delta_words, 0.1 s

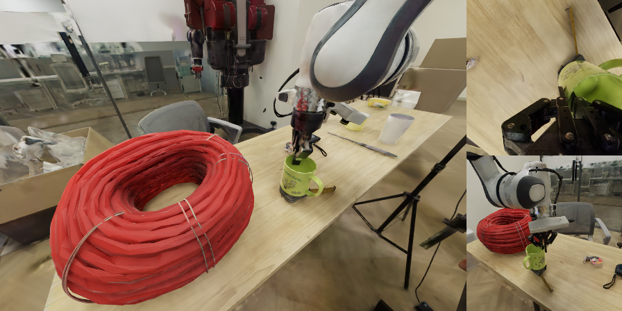R 184 292 378, 0 100 0, -13 0 -99, 6. Camera 408, -2 58 82, 100 4 0

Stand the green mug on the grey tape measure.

R left 1 down 1 away 1 tipaway 0 open 30
